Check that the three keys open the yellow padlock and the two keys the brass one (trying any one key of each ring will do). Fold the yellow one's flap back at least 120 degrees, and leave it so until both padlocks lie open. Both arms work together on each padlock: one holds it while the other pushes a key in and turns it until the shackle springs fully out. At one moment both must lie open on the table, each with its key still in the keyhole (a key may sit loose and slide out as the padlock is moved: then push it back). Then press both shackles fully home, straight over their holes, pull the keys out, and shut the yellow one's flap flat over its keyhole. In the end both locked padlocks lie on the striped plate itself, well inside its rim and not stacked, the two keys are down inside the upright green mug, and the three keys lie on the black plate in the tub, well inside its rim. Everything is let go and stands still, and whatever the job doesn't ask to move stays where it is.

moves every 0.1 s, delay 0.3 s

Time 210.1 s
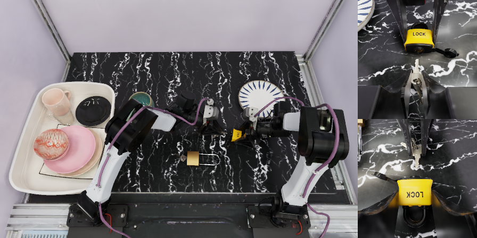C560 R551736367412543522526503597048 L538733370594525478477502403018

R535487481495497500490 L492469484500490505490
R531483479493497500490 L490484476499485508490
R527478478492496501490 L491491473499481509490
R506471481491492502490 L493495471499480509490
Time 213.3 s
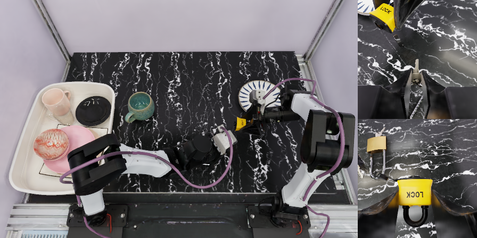C560 R550715367409539514518508598048 L537714344581537545545509411018

L511491512502496494490
L512491512502496494490
L510492511501496495490
L506493508501496496490
L502495504500498497490
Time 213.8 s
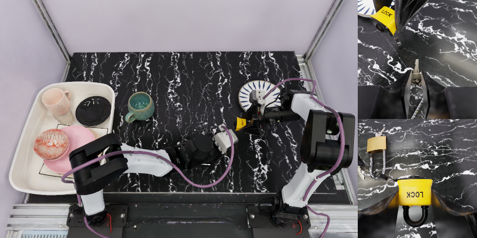C560 R550715367409539514518508598048 L538714344581536546545509411018

L500497502
hold
L499502499
L499502498
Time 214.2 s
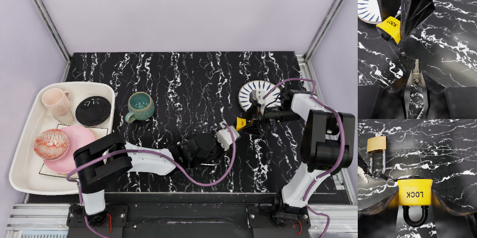C560 R550715367409539514518508598048 L540712347581532549549508413018

L500502498
L499502498
L499502498
L499502498
L499502498
L499502498
L499502499
L499502499
L499502499
L499502499
L499502499
L499502499
L498500506496498504490
L498498514492497506490
L492496519492497506490
L488492522493498503490
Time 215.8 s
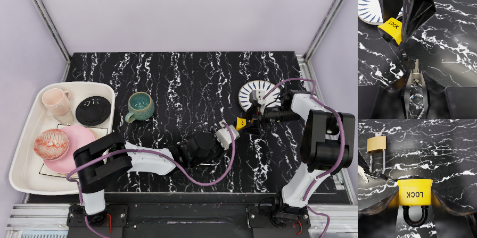C560 R550715367409539514518507598048 L540712347581532549549508413018

L485496520495499502490
L486493519
L493488512
L499485511501502498490
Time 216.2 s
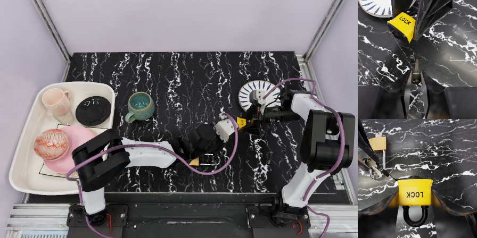C560 R550715367409539514518507598048 L537713353577540549552505415018

L504484511502502497490
L505483513502502497490
L505483512502502497490
L506487511502502498490
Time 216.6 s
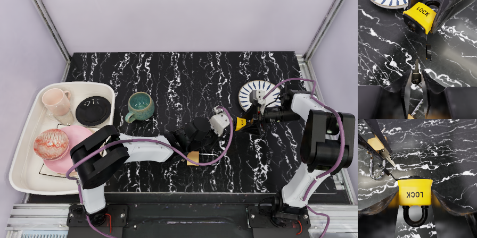C560 R550715367409539514518507598048 L534715358575544549553503415018

L507492509
L508494509
L509497510
L508500511
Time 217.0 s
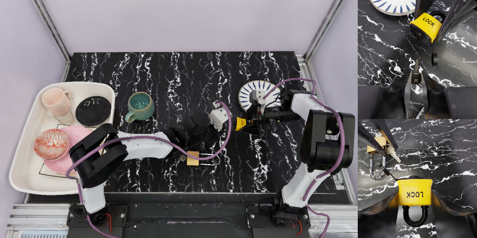C560 R550715367409539514518507598048 L534712361577541549553502415018

L506501508
L504500506
L503499504
L504498503
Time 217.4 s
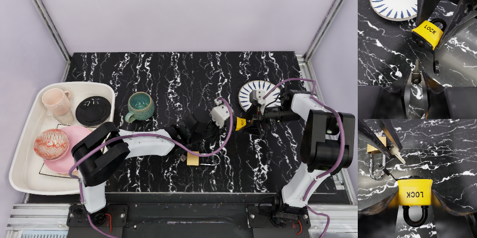C560 R550715367409539514518507598048 L536711363577540549553502415018

L504498503
L504498503
L503499503
hold
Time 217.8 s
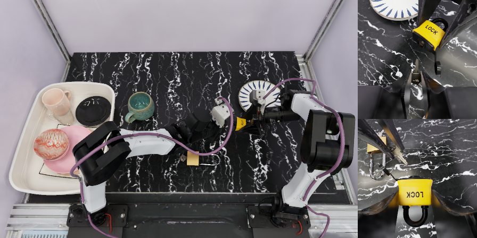C560 R550715367409539514518507598048 L536711363577541549552502415018

hold
hold
hold
hold
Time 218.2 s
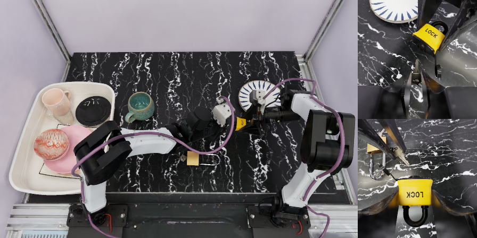C560 R550715367409539514518507598048 L537711364578541548552503414018

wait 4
L492497500499506500490
L484495500498512501490
L478494492498513501490
L476491482498512501490
L483489466499508500490
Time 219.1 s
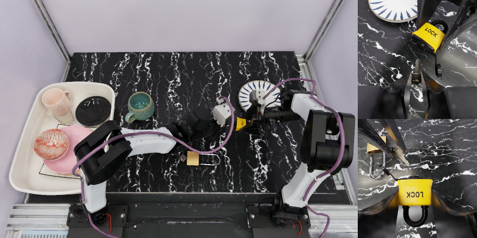C560 R550715367409539514518507598048 L537711365578541546550503413018

L488491457500504500490
L496496455500498500490
L500501457500495501490
L499501469499493500490
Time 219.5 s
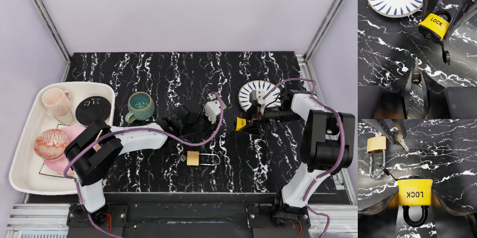C560 R550715367409539514518507598048 L530710364581543540543502410018

L500500481499491499490
L500499489500490499490
L502498490500491499490
L502498490500493499490
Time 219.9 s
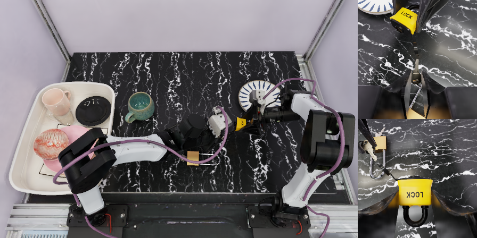C560 R550715367409539514518507598048 L533710352581544539542503409018

L504498493500495498490
L504498498500496498490
L507498499500497498490
L510498499
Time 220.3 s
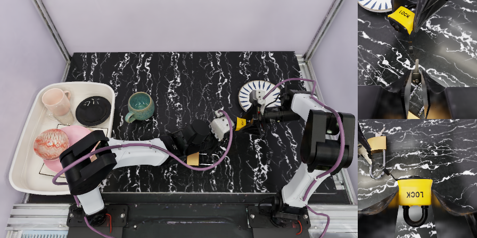C560 R550715367409539514518507598048 L534710350579544544547503412018

L511498499
L509497497
L506497497
L504497496
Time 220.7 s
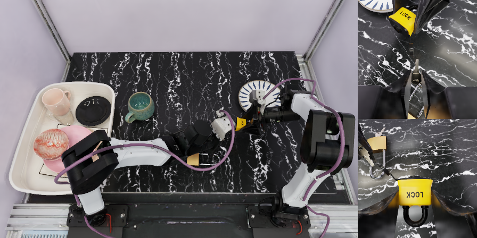C560 R550715367409539514518507598048 L535710351578544545549503413018

L504497496
L503497496
L503497496
L503498497
L502498498
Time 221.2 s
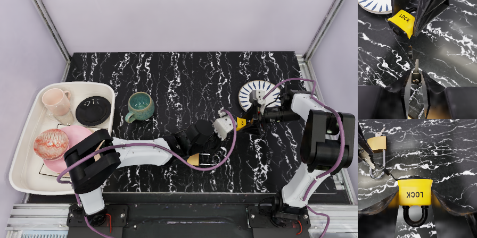C560 R550715367409539514518507598048 L536710351578543545549503413018

L501498500
L501498501
L501498501
L501498501
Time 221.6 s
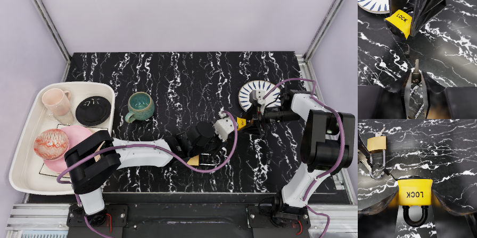C560 R550715367409539514518507598048 L536710350578543546550503413018

hold
hold
hold
hold
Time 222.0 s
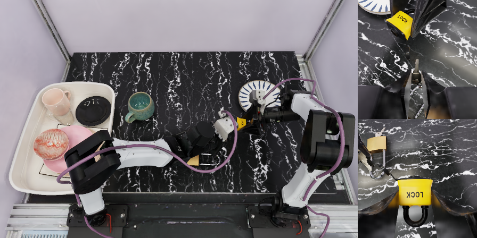C560 R550715367409539514518507598048 L537709350578543546550502413018

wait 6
L500502504501500498490
L500503509502501495490
L499505512503501493490
L496508514503501493490
L490510515502501496490
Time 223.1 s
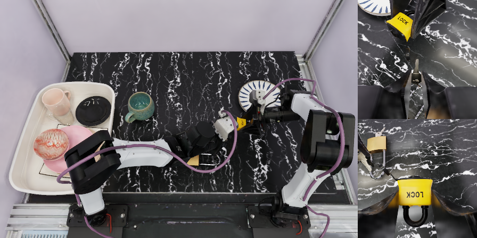C560 R550715367409539514518507598048 L537709350578541546550502413018

L488510515
L488508515
L489509515
L491511515
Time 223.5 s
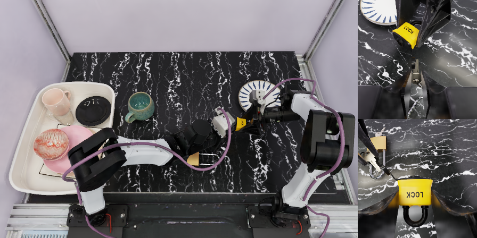C560 R550715367409539514518507598048 L538708354581534547550500414018

L494511512499501503490
L497508511499501503490
L499503508
L501500508
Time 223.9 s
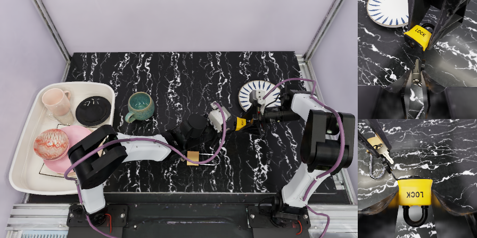C560 R550715367409539514518507598048 L536709359582533548551500414018

L501502508
L501505509
L501507510499501503490
L499507507499501503490
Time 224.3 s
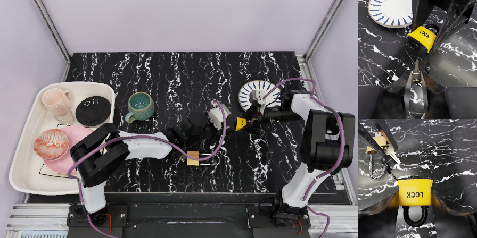C560 R550715367409539514518507598048 L537709361582532548550500414018

L497507504499501503490
L496507502499501503490
L496506501499501503490
L496506502499501503490
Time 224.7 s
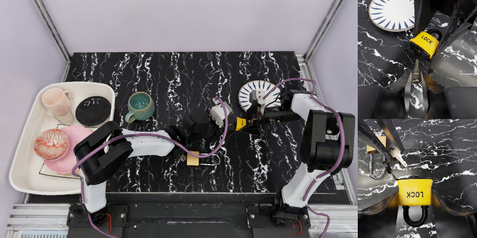C560 R550715367409539514518507598048 L539709364582532548550500413018

L496506502499501503490
L496506502499500503490
L497505501
L499503500
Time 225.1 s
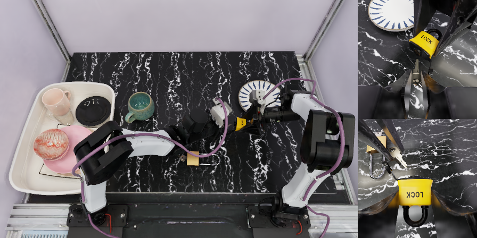C560 R550715367409539514518507598048 L538709364582532547550500413018

hold
hold
hold
hold
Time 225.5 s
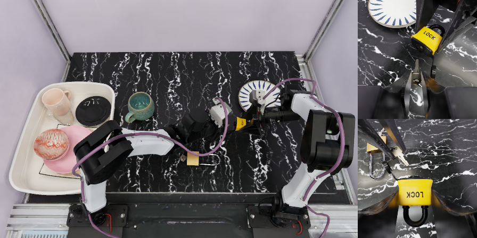C560 R550715367409539514518507598048 L537710364581535547550501413018

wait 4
R503500501500501500490 L499499501
R506500503500502500490 L498499503
R513500505500505500490 L497500505
R518500506500507500490 L496499506500498500490
R524500508500509500490 L497499504500499500490
R526500508500509500490 L500499500
R525499507500509500490 L503500494500501500490
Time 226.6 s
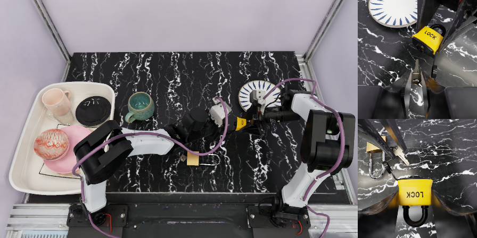C560 R551715368409539515519507598048 L537710365581535547550501413018

R524499506500508500490 L507500490500503500490
R521499505500507500490 L511500483500504500490
R518499504500506500490 L513500479500505500490
R509500502500503500490 L515500475500506500490
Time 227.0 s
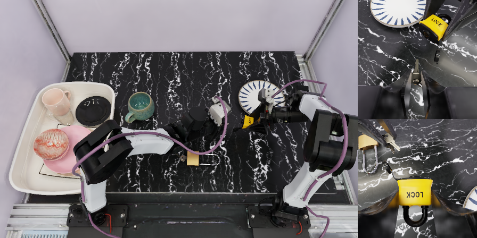C560 R558715370411539523528507596048 L537710365581535547550501414018

R502500501 L515500476500506500490
R493500499500498500490 L510500483500504500490
R489500498500496500490 L506500489
R487499498500495500490 L504500492
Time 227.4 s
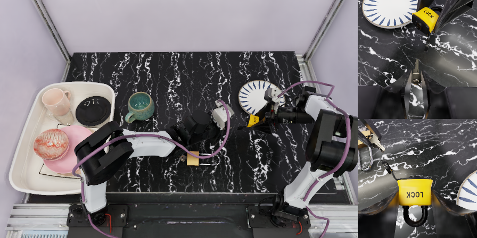C560 R563715370412539528533507594048 L540710361583535544547501412018

R487499498500495500490 L504500493
R492499499 L504500493
R493499499 L503499494
R490498499500497500490 L504498495
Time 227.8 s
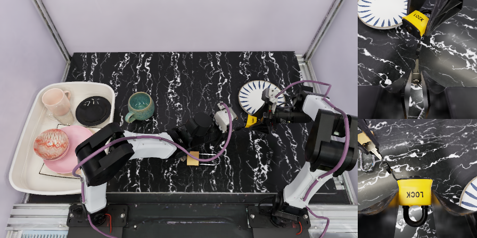C560 R560715370411539525530507595048 L541710358584535543545501411018

R488498498500496500490 L504498495
R487498496499496501490 L504497496
R489496496499497502490 L504495497
R491496496498498502490 L502494501502500497490
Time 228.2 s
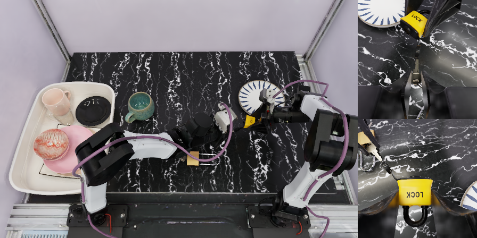C560 R559715370412540523528506596048 L541711358583536542545501411018

R494496497498499502490 L501494503502500497490
R494496497498499502490 L501494504502500497490
R495496497498499502490 L501495504
R495496497498499502490 L501495503
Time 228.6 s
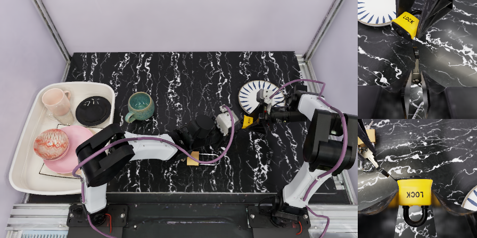C560 R557716370411541521526505597048 L541712356584537541543501410018

R495496497498499502490 L500496502
R495496497498499502490 L500498503
R495496497498500502490 L498501502
R500496502 L495508500498499503490
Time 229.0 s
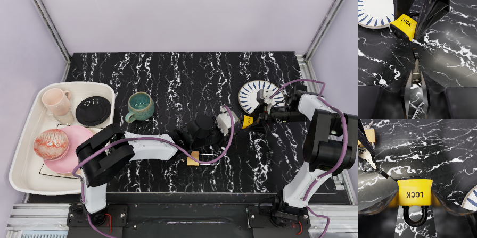C560 R557716370411541521526505597048 L542711355585535539542500409018

R504496506502502501490 L494512499497499505490
R504496506503502501490 L494513498497499505490
R504497506504501501490 L494512498497499505490
R503497505503501500490 L495511498497500504490
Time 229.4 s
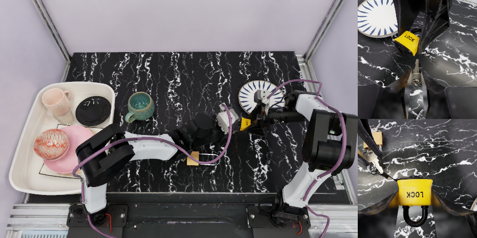C560 R555716368410541518524510597048 L544707356586530541542501409018

R503498505503501500490 L496509498498500504490
R502499504 L496508498498500503490
R502499503 L497507498498500503490
R501499502 L497507498498500503490
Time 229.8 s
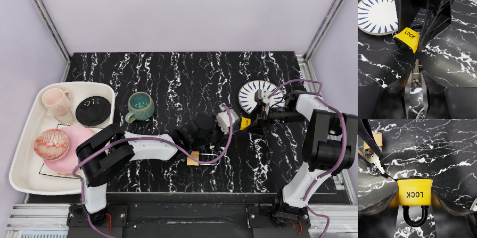C560 R555715368410540518524509597048 L543708357586531541543501410018

L497507498498500502490
L497507498
L497506498
L497506498
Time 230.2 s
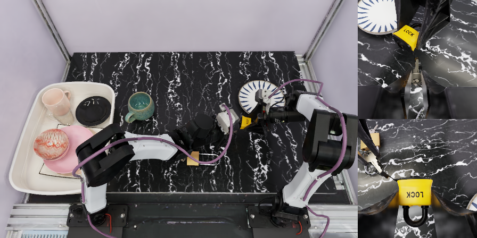C560 R555715369410540520524507597048 L543708357585532541543501410018

L497506498
L497506499
L497506499
L497503499
L497500498497499501490
L496497498497498500490
L496495498496497500490
L497495499497498499490
L499495499
L502495498500496499490
L503496497500493499490
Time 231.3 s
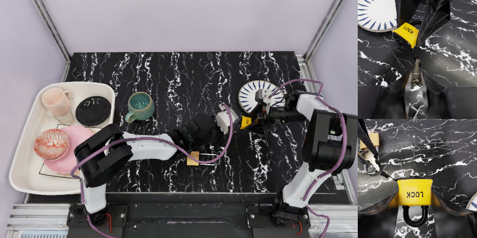C560 R555715369410540520525507597048 L542709356585534541544499410018

L505496496501491499490
R499499498 L505496496501489499490
R499499498 L507496495501489499490
R499499498 L507496494501489498490
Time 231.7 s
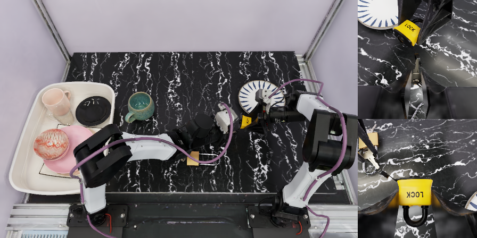C560 R556715370411540520525506597048 L542709356583534544547498412018

R499499498 L509496495501489498490
L513488498503489494490
L515481501504492492490
L517475504505494490490
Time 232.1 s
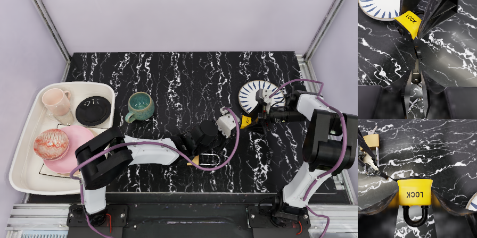C560 R555715369410539520525508597048 L540712354577540551555500416018

L518470506505497488490
L519468506506498487490
L521468505506499487490
L521468504506499487490
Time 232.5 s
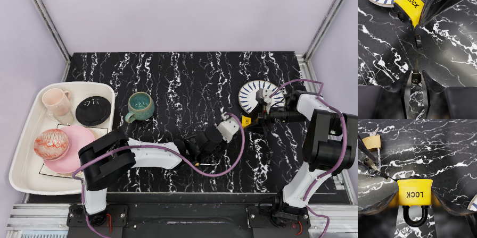C560 R555715369410538520525508597048 L539716352571544555560503420018

L521468504506500487490
L519469504505500487490
L514474504504500489490
L509481504503500492490
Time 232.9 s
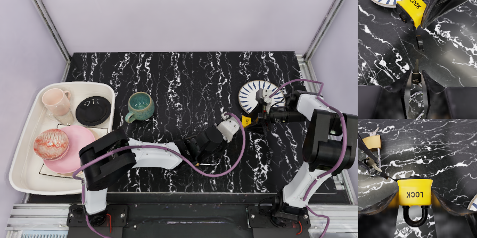C560 R555715369410538520525508597048 L540715353570543557562503421018

R501502500 L507486503503500494490
R501502500 L506487503503500494490
R501503500 L506487503503500495490
R501503499 L505487503502500495490
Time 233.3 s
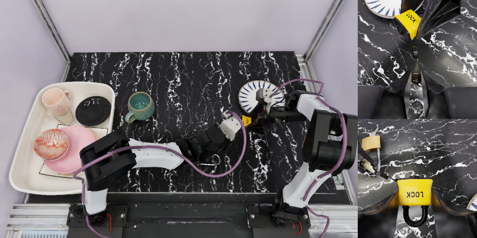C560 R555714369410538520525508597048 L542712353572538557562501421018

R501504499 L504488503502500496490
R501504499 L503489502502500496490
R501504499 L503489502502500496490
R501504499 L503489502502500496490
